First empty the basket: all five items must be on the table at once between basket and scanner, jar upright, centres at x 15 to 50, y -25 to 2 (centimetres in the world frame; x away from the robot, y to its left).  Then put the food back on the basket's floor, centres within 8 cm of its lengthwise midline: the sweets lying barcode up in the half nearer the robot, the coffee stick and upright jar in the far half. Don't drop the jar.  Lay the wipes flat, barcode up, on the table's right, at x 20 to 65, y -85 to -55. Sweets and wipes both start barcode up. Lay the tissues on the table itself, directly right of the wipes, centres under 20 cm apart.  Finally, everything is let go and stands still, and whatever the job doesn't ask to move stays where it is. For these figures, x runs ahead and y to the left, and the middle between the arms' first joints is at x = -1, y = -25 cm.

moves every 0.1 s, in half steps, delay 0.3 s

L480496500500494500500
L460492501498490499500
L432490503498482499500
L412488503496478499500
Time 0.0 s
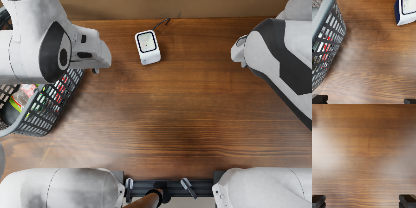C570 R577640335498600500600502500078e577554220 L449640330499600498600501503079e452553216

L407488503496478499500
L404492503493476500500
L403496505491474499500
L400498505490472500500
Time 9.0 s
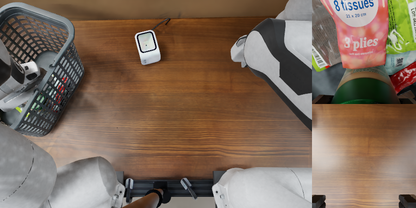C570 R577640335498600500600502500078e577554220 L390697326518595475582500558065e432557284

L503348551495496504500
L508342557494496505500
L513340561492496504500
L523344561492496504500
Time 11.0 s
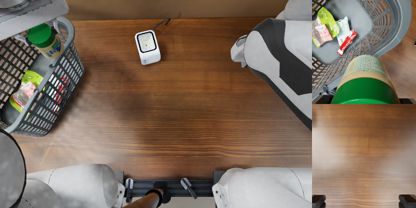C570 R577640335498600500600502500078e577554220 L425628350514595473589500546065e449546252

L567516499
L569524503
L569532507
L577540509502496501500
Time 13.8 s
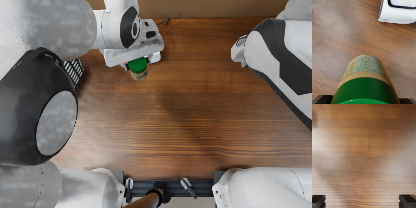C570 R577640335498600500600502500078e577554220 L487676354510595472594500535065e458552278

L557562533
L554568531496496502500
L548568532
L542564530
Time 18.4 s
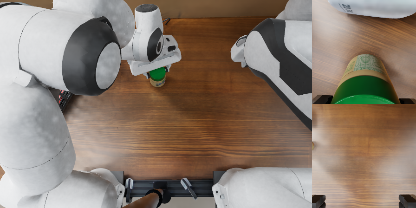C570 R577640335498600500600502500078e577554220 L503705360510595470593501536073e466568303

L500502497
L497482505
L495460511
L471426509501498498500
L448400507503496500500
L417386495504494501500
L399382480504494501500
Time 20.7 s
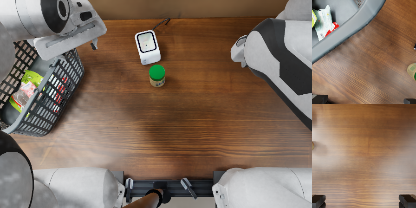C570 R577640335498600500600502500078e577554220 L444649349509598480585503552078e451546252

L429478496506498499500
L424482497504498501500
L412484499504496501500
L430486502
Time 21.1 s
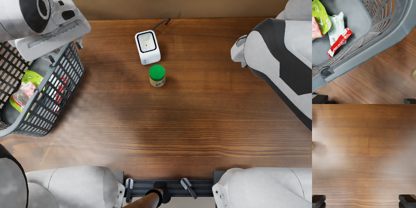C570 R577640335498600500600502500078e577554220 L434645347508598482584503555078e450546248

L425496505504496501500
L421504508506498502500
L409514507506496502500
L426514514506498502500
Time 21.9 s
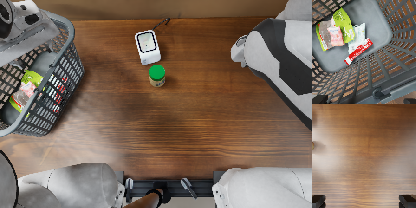C570 R577640335498600500600502500078e577554220 L413644343508599485580503560078e448546247

L432558513505496503500
L432564513507496505500
L424574510508496506500
L440562509507498505500
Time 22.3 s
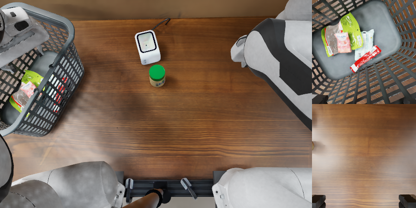C570 R577640335498600500600502500078e577554220 L403650342508599487577503563078e446547252

L442570505507496505500
L442576505508496503500
L438586505509496504500
L449570506508496503500
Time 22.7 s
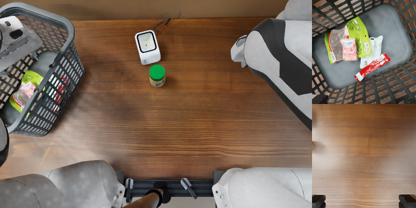C570 R577640335498600500600502500078e577554220 L395658342506599489575503566078e444547257

L452574505506496502500
L457572506507496500500
L458572507509496501500
L459570505509496501500
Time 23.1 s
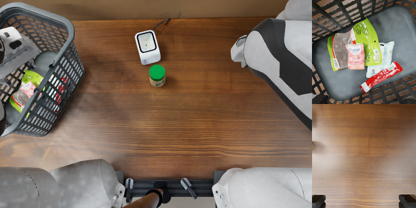C570 R577640335498600500600502500078e577554220 L389666340504599490574503567078e441548263

L465558507507496500500
L470550508507496500500
L473542510507498500500
L473536510506498502500
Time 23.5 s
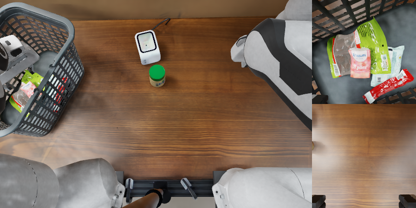C570 R577640335498600500600502500078e577554220 L384675339504600491572503569078e438550269

L475534511506498502500
L475532511506498502500
L475532511506498502500
L475532511506498502500
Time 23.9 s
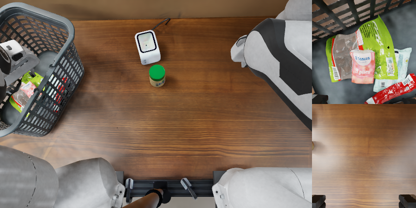C570 R577640335498600500600502500078e577554220 L382680338504600492571503570078e436552274

L475530511506498502500
L476524513506500502500
L478520514506500502500
L480516515506500502500
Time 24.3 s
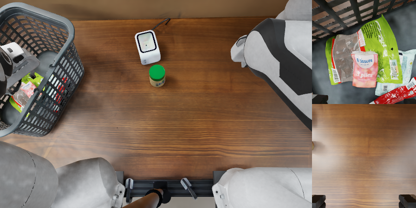C570 R577640335498600500600502500078e577554220 L381682338504600492571503571078e435552275

L482514514507500500500
L482512514507500500500
L482512514
L484512513
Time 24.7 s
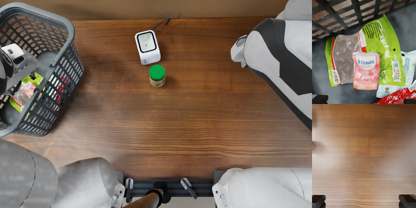C570 R577640335498600500600502500078e577554220 L381684338504600492571503571078e435553277

L489510509
L494506508
L498502506
L502498504
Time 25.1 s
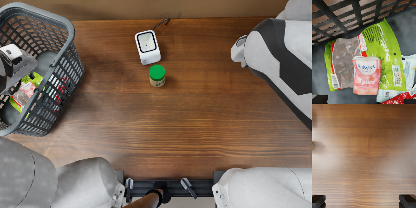C570 R577640335498600500600502500078e577554220 L379685338504600495571501571078e434553278

L503498502
L503498500
L504498498
L502498497
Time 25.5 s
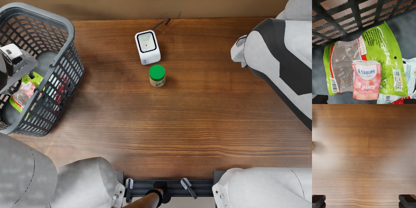C570 R577640335498600500600502500078e577554220 L378686339503600495571501571078e433554279

L502498497
L502498497
L502498497
L504498498
L504498498
L499516502498496499495
L495534504498494499495
L491554509498492499494
L486566512497492500495
L484562513497494500500
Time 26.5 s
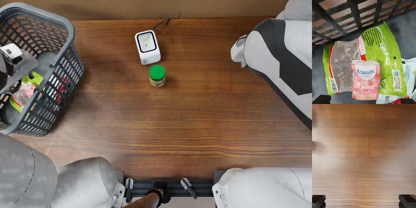C570 R577640335498600500600502500078e577554220 L378686340504600495570500571071e433555280

L484546513
L486528512
L487522511
L490522510
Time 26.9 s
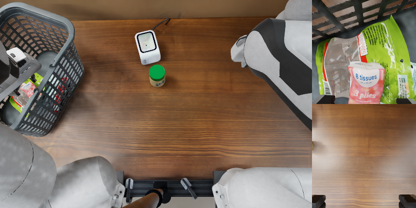C570 R577640335498600500600502500078e577554220 L378693340505600495567500574063e431557285

L493526507
L493530507
L494532505
L493532507
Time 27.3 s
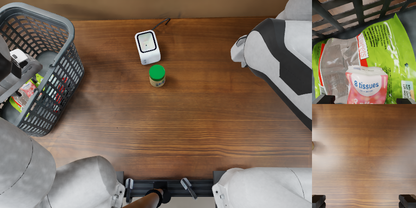C570 R577640335498600500600502500078e577554220 L378696340505600495567501575063e430559287

L491528506
L491526506
L491526506
L493524507
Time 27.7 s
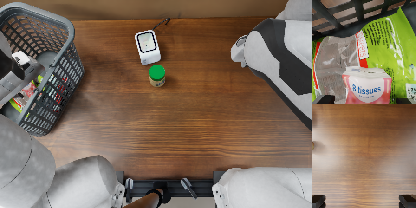C570 R577640335498600500600502500078e577554220 L378699340505600495567501575063e429560289

L491520509
L491516509
L491512509
L491510509
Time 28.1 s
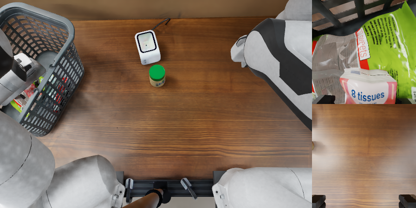C570 R577640335498600500600502500078e577554220 L378702340505600495567501575063e428562291

L491508509500502503495
L493508507500502503495
L494508505500502500494
L497506505500500500494
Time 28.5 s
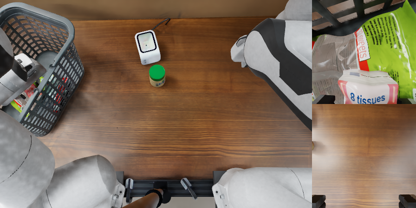C570 R577640335498600500600502500078e577554220 L378702340505600495567501575063e428562291

L498504503500500500494
L499502502500500500494
L500500500500500500495
L500500500500500500495
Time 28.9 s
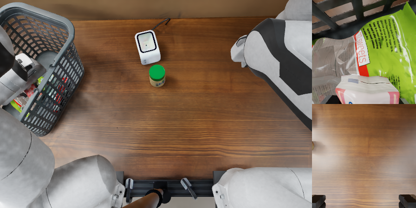C570 R577640335498600500600502500078e577554220 L377703341504600495567501574048e427563292

L500500500500500500507
hold
hold
hold
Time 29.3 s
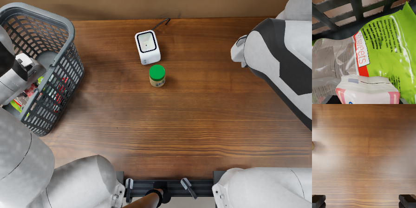C570 R577640335498600500600502500078e577554220 L377703341504600495567501574047e427563293

L500480500
L500460500
L503438500
L505416496
L514388498498502499500
L524368500498506499500
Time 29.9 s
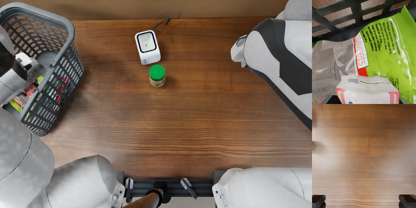C570 R577640335498600500600502500078e577554220 L376702342504600496567501574047e428563292

L540348502498506499500
L552338503500508497500
L566334498500508497500
L572336492500510497500
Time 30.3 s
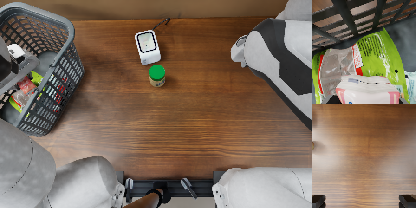C570 R577640335498600500600502500078e577554220 L376690345504600498570499572047e431557285

L584342486498510499500
L592350482498510499500
L609366477500510500500
L621380471500512500500
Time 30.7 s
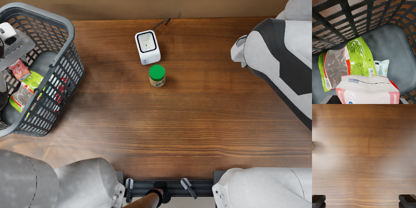C570 R577640335498600500600502500078e577554220 L383667349505600500574496567047e438550270

L623410462499508502500
L616434455498506503500
L608452452496504502500
L578470453
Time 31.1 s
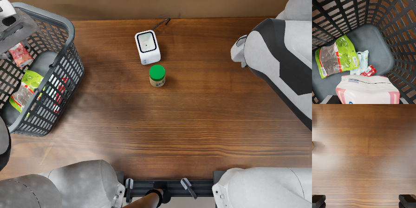C570 R577640335498600500600502500078e577554220 L397648352507600502579493560047e445547255

L576482451495500504500
L582490450496500502500
L595494450
L580494454
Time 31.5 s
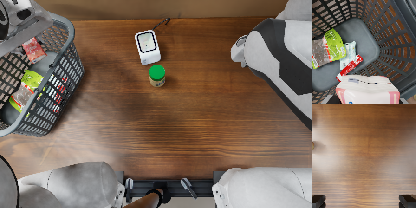C570 R577640335498600500600502500078e577554220 L412641350508600503582492556047e449546245

L581500455498498503500
L585506453499500502500
L595514452
L576512459
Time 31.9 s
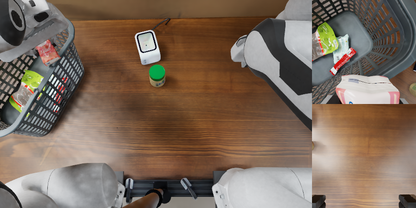C570 R577640335498600500600502500078e577554220 L423640348507600503584493554047e451547239

L574522465503498500500
L575532470504500501500
L583544473
L567536474503498500500
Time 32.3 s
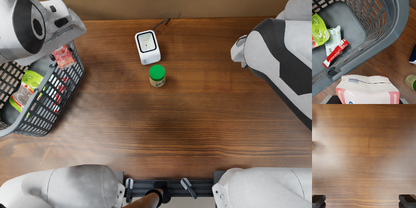C570 R577640335498600500600502500078e577554220 L435642345507600502585493552047e453548235

L561546480504502501500
L556556486506506499500
L560570491506508499500
L550560492503506500500
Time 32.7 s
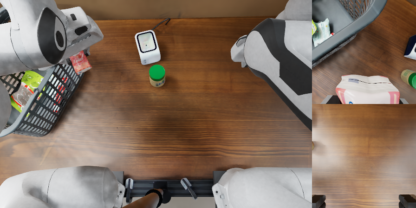C570 R577640335498600500600502500078e577554220 L445647344508600503587492549047e453548234

L544568497503510500500
L540574502504512498500
L541586507504514498500
L533572502503512500500
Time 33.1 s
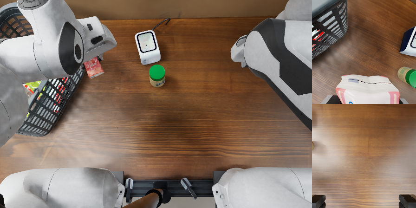C570 R577640335498600500600502500078e577554220 L453655345508600506589490545047e453547238

L528576505501512498500
L526580511503514500500
L527590514504516498500
L520574510503512500500
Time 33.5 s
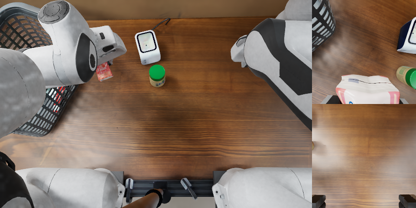C570 R577640335498600500600502500078e577554220 L458664346509599508591488539047e452546246

L518580513501512498500
L514582518503512500500
L515588528503514500500
L511572523502512501500
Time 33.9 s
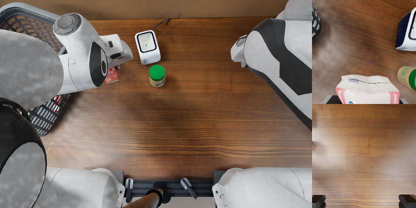C570 R577640335498600500600502500078e577554220 L461676349511599510594487532047e453547261

L510578527500512500500
L511582530503512500500
L511590533504514498500
L507574527503510500500
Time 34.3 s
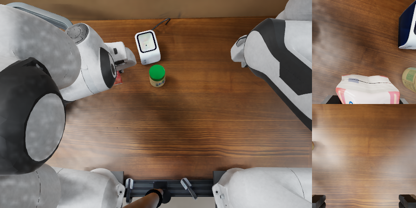C570 R577640335498600500600502500078e577554220 L463686351512599511595486527047e455550273

L503576527500510500500
L501572526503510500500
L501560523503510500500
L502556518501506498500
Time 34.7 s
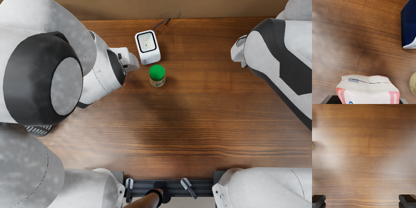C570 R577640335498600500600502500078e577554220 L464698355513598512597485521047e456556288

L502550514
L502544511
L503530510
L503524507
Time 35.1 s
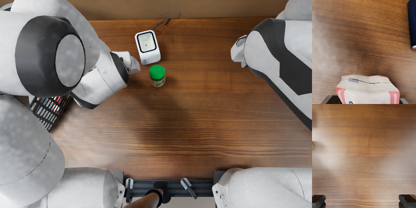C570 R577640335498600500600502500078e577554220 L464707357514598512597484517047e454563298

L501520506
L502518504
L500520503
L500520503
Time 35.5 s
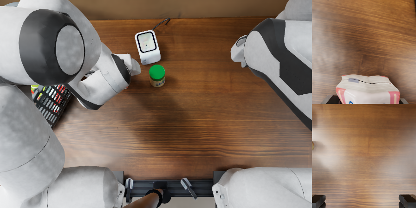C570 R577640335498600500600502500078e577554220 L464712358514598512597484517047e452567303

L500520503
L500514503
L500508503
L500504503
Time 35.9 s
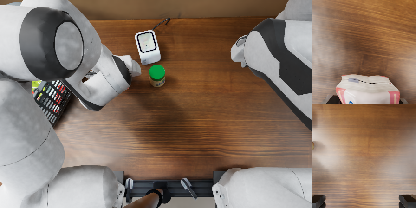C570 R577640335498600500600502500078e577554220 L464715358514598512597484517047e450569306

L500504503
L500504503
L500504503
L500504500
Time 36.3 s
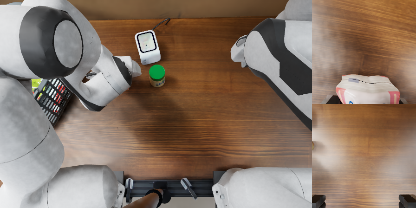C570 R577640335498600500600502500078e577554220 L464716358514598512597484517047e450570307

L500504500
hold
hold
hold
hold
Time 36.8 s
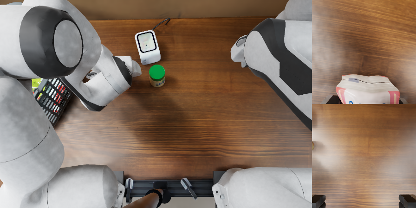C570 R577640335498600500600502500078e577554220 L464716359514598512597484516047e450570307

hold
L500502497500500500518
L500502497500500500518
L498500499500500500512
L500494503
L502488504
L502488504
